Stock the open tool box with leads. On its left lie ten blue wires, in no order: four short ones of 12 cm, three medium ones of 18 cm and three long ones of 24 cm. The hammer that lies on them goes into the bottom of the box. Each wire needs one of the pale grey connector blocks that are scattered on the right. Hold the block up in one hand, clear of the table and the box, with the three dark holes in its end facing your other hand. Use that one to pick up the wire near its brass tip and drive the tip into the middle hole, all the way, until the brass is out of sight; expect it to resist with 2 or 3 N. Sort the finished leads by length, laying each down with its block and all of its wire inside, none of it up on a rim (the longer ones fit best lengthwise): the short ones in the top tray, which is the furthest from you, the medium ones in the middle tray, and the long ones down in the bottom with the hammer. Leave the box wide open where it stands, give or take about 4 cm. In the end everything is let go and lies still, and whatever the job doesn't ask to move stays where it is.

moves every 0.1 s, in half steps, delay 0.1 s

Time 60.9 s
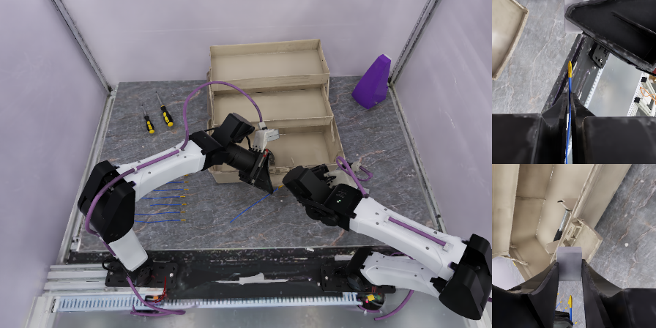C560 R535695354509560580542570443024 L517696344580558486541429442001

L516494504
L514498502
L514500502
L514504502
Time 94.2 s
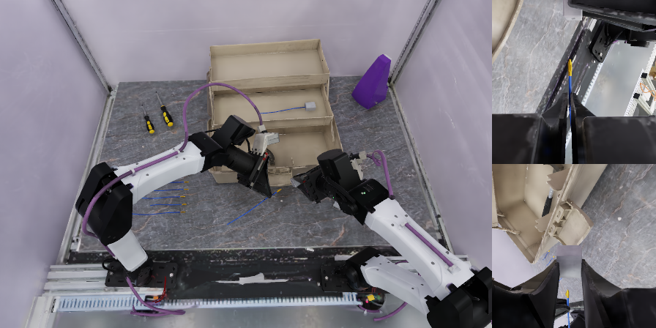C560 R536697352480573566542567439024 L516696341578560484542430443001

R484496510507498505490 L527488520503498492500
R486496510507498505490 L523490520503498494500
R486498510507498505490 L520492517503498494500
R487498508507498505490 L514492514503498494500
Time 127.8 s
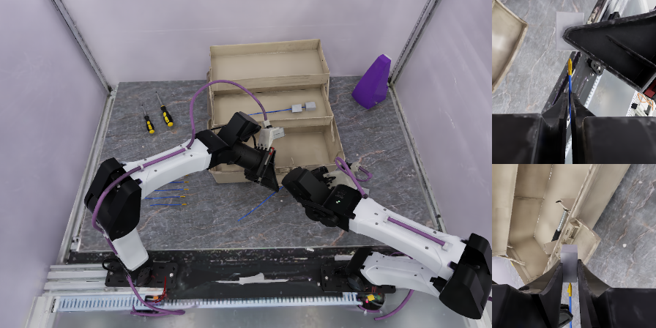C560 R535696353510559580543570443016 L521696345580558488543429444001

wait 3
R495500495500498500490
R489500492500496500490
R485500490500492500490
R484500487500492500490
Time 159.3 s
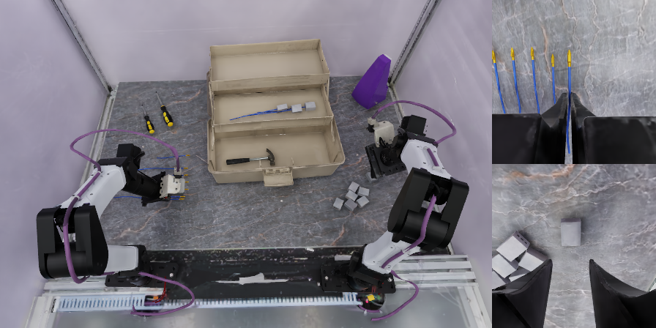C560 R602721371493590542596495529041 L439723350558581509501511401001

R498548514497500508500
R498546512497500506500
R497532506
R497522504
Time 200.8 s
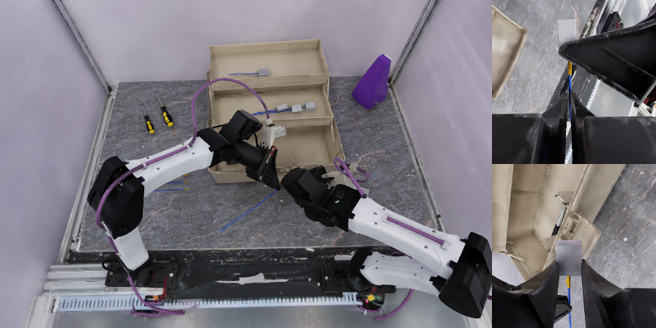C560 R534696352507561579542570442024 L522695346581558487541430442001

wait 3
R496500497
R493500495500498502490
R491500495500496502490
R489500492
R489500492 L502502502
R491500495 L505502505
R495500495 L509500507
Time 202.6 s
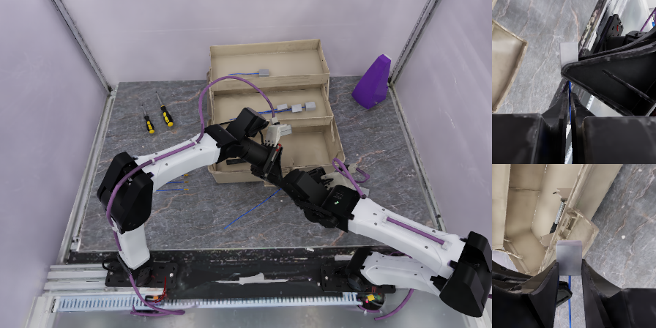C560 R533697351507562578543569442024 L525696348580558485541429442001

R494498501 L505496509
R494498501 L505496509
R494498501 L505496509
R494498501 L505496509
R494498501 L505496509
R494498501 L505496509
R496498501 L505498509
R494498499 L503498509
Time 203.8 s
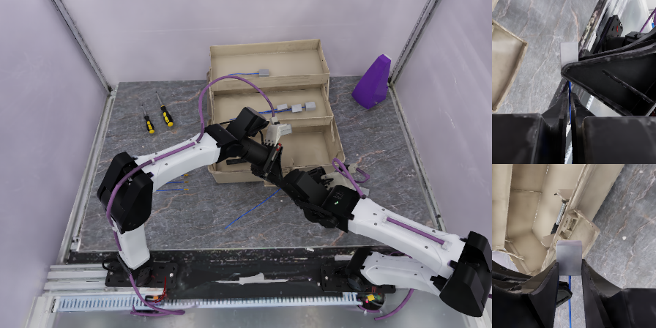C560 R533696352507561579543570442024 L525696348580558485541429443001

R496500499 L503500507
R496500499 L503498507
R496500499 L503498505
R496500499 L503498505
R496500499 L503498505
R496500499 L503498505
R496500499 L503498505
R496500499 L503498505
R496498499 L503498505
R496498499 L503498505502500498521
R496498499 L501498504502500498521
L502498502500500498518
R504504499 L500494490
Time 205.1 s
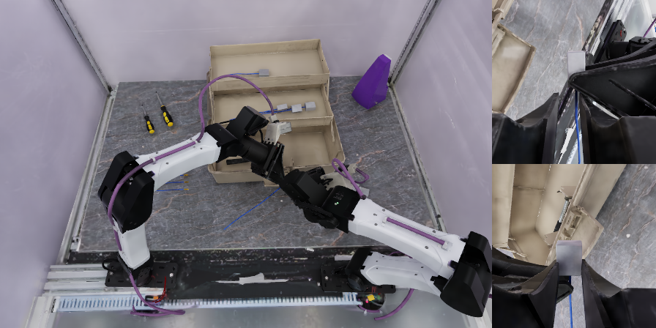C560 R532696352506561579541571443024 L525697350580559488543430442020

R504504499 L502494488
R502504498 L502494488
R504504499 L502494488
R504504499 L484472498498504498500
R502504498 L466450509501504496500
R504504499 L460444510503504494500
R507508497497498493490 L439452505511504496500
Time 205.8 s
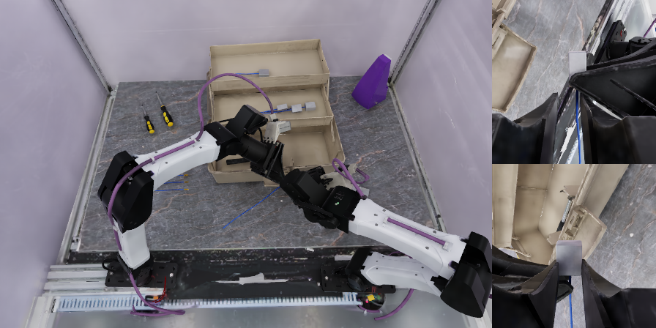C560 R531695352504560580539573444024 L524695352580559489543431442021

R511512494496498489490 L419464490518504499500
R515512496496500487490 L403484471530506505500
R526508504500504486490 L389514457534504513500
R527506506502506486490 L388542454537504520500
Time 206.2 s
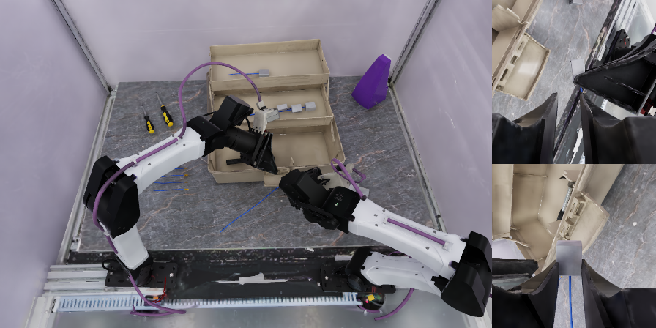C560 R529696351499562578540572443024 L517689356583556499542438433021

R527504506502506488490 L389554459539504522500
R528502514500508490490 L386556464543502523500
R531500525497512491490 L386554466545502523500
R535496546491516493490 L385554468545504523500
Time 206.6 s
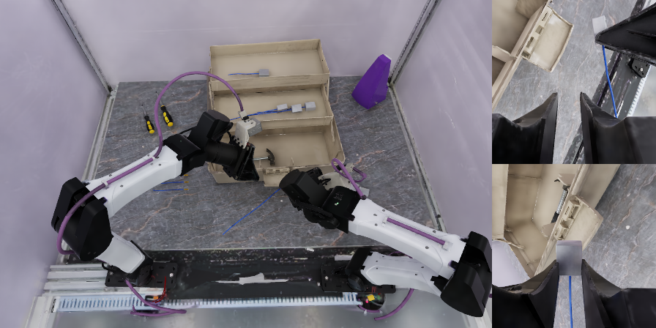C560 R531697351502563578543569442024 L504692353580559514545457422021

R533490560485516494490 L387556472545506525500
R533482574480518497490 L386566476540508528500
R531484578478516499490 L384572476534512531500
R521490560480512499490 L401570475524512530500
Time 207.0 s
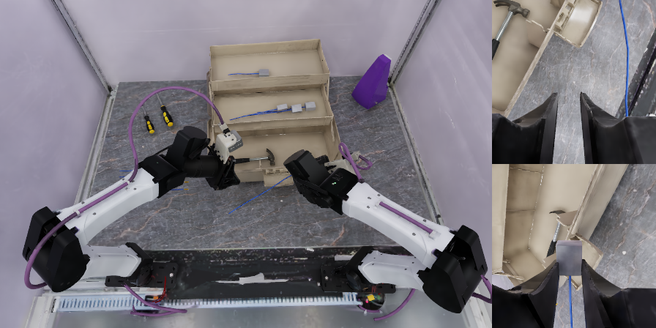C560 R539697361516568572539562432024 L491694353576557531548482414021

R521496558478512499490 L401576471516518531500
R525496559478512499490 L402584465509522532500
R530492567478516499490 L399590462503526533500
R537492573478520497490 L405588459497528532500
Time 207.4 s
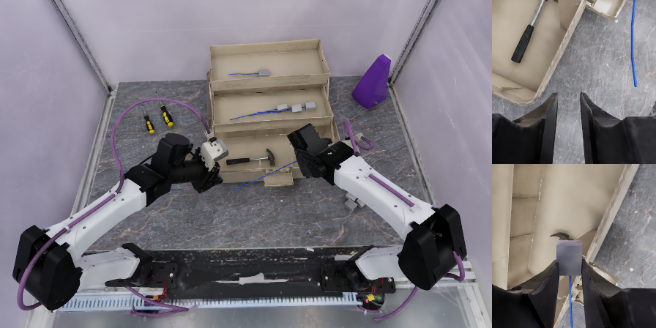C560 R544697372525575562534553422024 L478698357571558540548502412021

R538494571479520495490 L418584455491532529500
R538494569479522495490 L426582452486534528500
R543504565479524493490 L435580452482534526500
R545514564479526491490 L443576451478534523500
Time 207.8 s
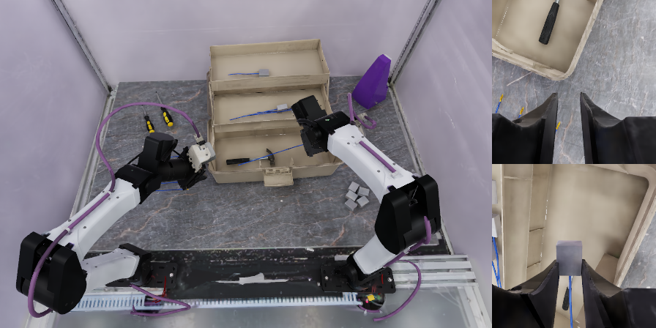C560 R550697385535579551526544414024 L467703362566562542542516410021

R542518553483524491490 L453562450477532517500
R533542533487520492490 L459552449478532513496
R526558516493516495490 L461548451476532510500
R519562507497512495490 L465548448476530510500
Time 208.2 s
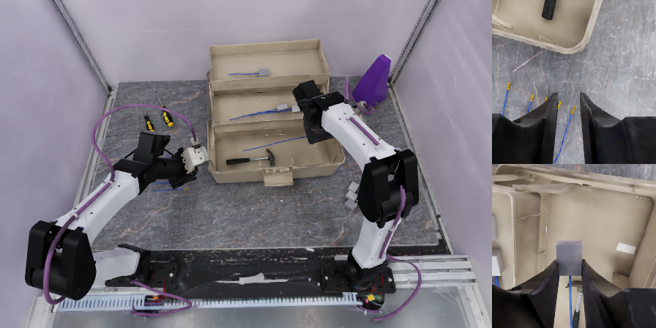C560 R555702393542582539521533408024 L459709364563568537533520408020

R515576508501510496490 L462552448472530510500
R514590512502510498490 L458554447472532510500
R512574516506508499490 L466546444473528506500
R509576520508508499490 L464548444471530506500
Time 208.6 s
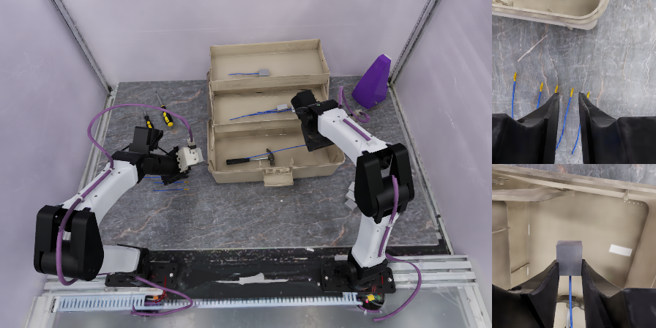C560 R556713392544583534520528406024 L452713368560574532524521405018

R507574523512506502490 L467546440471532506500
R505564523510506502490 L475540439469528503500
R507562519508506499490 L476540436469526501500
R505552521510506500490 L483536429469526501500
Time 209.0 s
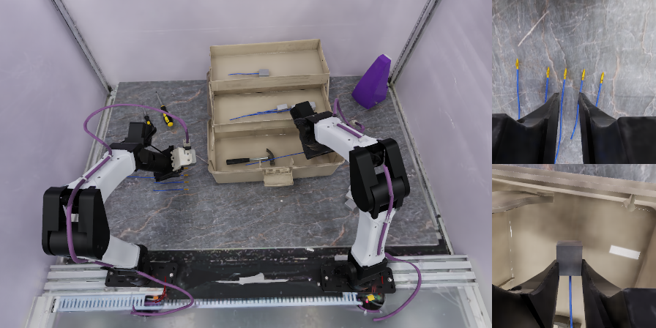C560 R556726393544583534520528406024 L445719371557579525513521403018

R505542517510506500490 L482534431470524499500
R508536513508506499490 L484532431468522499500
R508524511506506499514 L493526426468518497500
R509518509506506499500 L499520425468514495500
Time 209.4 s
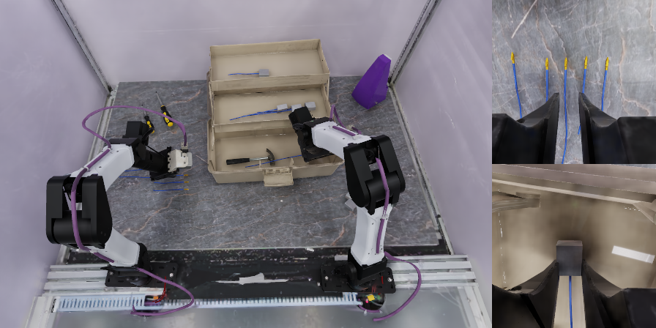C560 R556731394543583536519530407024 L441722372555581520505520402018

R508482511508506499506 L504514422470510495500
R506452515510506500495 L506512422469508493500
R506446513510506500495 L508512422469506493500
R504418511510506500500 L508512422469506493500
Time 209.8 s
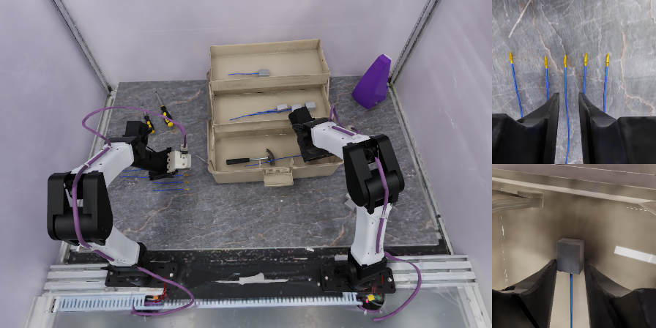C560 R556731395543583536519531407030 L440722372555581519503521402018

R505394507512506502500 L508512422469504493500
R504372503512506502500 L507512426469504493500
R504360499512506502500 L509510431471502493500
R505364493510506502500 L509508439475502494500
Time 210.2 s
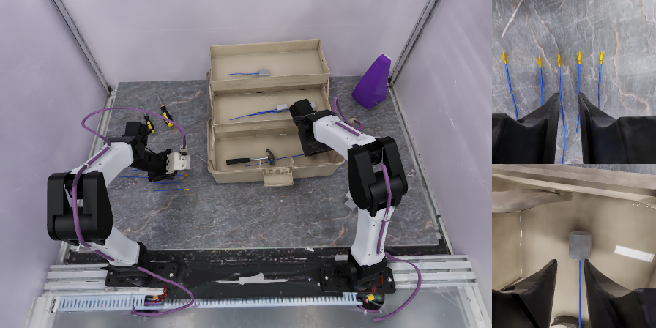C560 R555721396543582537519532407030 L440723370555582516502518402018

R509374483506506499500 L510508447477502494500
R518390460500502498500 L507506455483500495500
R525398443495498495500 L505506464486500498500
R525416443495498495500 L502504476490500498500
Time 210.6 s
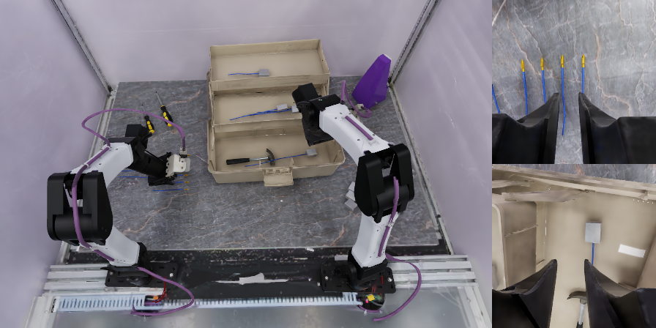C560 R556706395543582539519534408030 L441724365558581509501511401018

R529440432493494495500 L500498490
R534468422491490495500 L500496500
R538488411487488494500 L499496506
R541498403486484496500 L499496508
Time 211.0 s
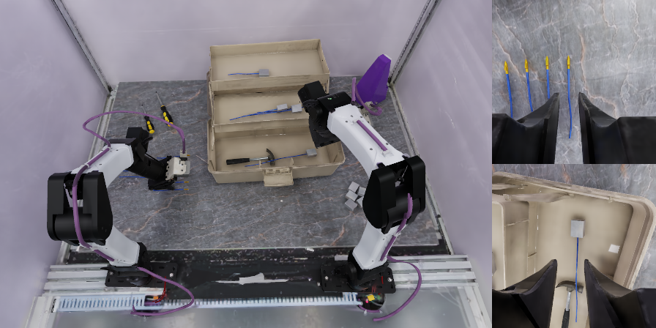C560 R559698386543582537524530407030 L441724362558581506501506400018

R539500405488482496500 L499496508
R536500408490482498500 L499496508
R533504414492480499500 L499496508
R535512420494476499500 L499498506
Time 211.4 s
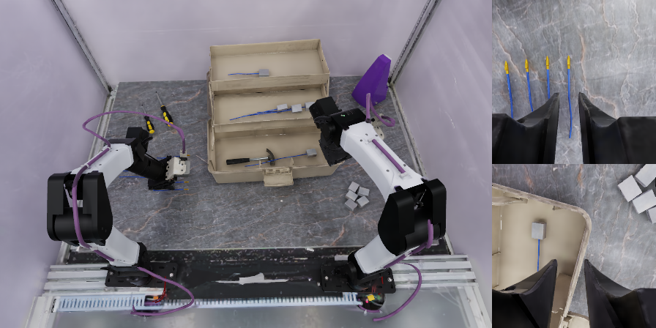C560 R565699371544583534532521408030 L441724362558581506501506400018

R534520426494476499500 L499498506
R534532434494472497506 L499498506
R533540444498470498506 L499498506
R532548450498468498505 L499498506
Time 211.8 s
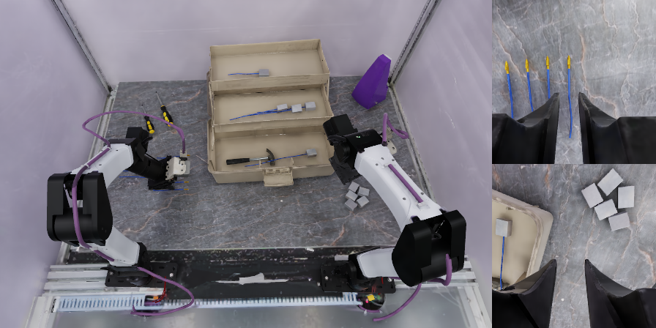C560 R573703357543583535544514412035 L441724362558581506501506400018

R532554464501466496507 L499498504
R525550482505466497507 L499498504
R519548495507470497505 L499498504
R514540502508474499500
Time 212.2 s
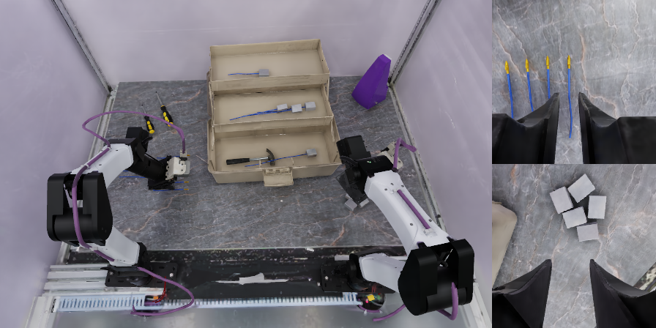C560 R579711350542583537555509417042 L441724362558581506501506400018

R507526509510478502500
R504518513512482502500 L499498504
R500516512512484502500
R500516510510486502500
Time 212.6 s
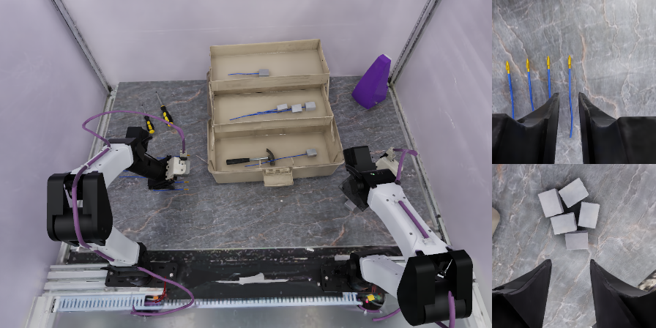C560 R582717349540582541564508423042 L441724363558581506501507400018

R501516508510488502500
R503514509510490503500
R501512508510492503500
R500510510510492503500
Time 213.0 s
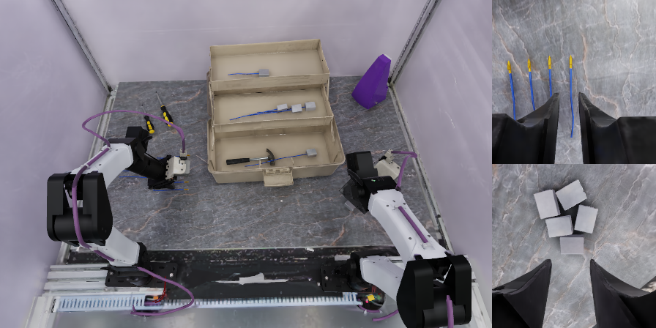C560 R583719348539581543567507426042 L441724363558581506501507400018

R498508510510494503500
R496506512510496503500
R494502511509498505500
R492500511509498505500
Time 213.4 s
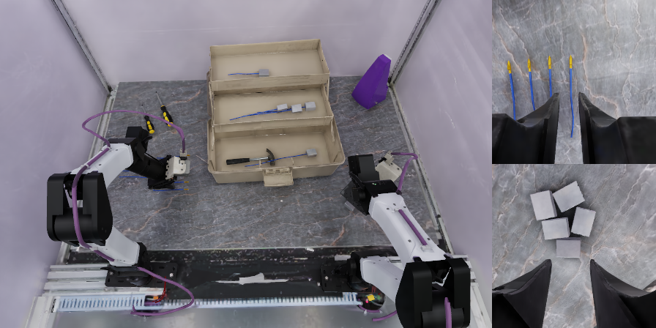C560 R584720348539581545569507428042 L441724363558581506501507400018

R492500511507498505500
R493500509507500505500
R495500509505500505500
R497500506505500505500
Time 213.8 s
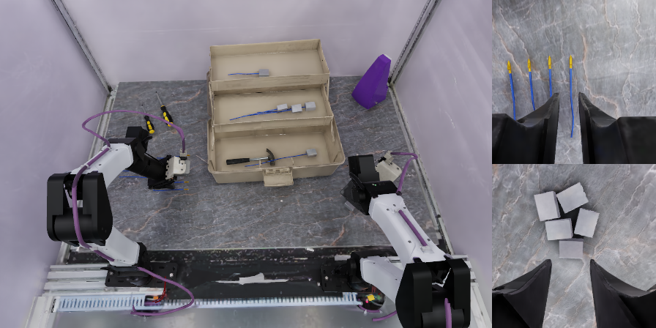C560 R583720348537580546570509429042 L441724363558581506501507400018

R497500504
hold
hold
hold
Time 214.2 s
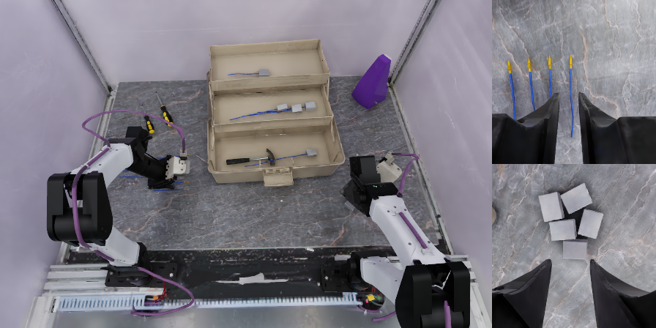C560 R583720349536580548569512429042 L441724363558581506501507400018

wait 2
R500510498496500499500 L500510500
R500520498492500499500 L500518500496500501500
R502528498490500498500 L500534502492500501500
R502534498486500498500 L500550500488500500500
R502534498488500498500 L500554500486500500500
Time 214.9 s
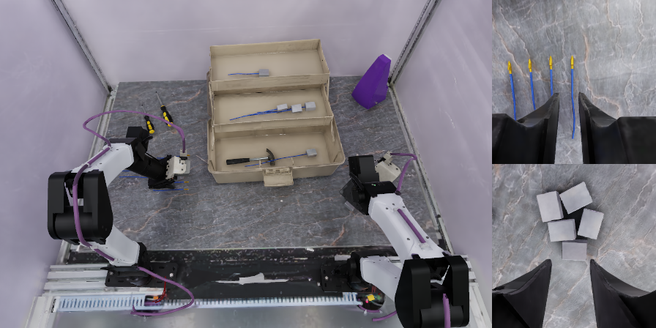C560 R583723349536581546570509429042 L441726363558581505501506400018

R502532500488500498500 L500546502490500500500
R502522500492500499500 L500530500494500501500
R502514498 L500516500
R502508498 L500510498
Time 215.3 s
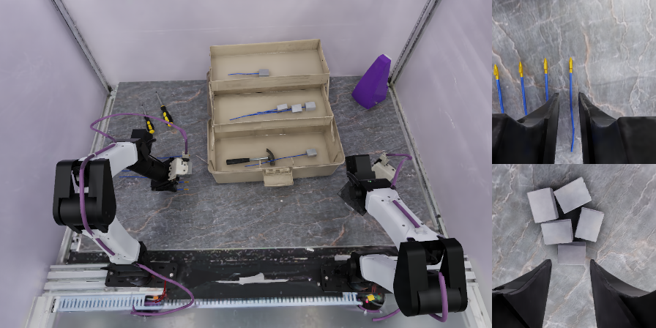C560 R583727349536583541570505428042 L441731364558581502501501400018

R502506498 L499510496
R503506496 L499510496
R503506496 L499510494
R503510496 L499512494
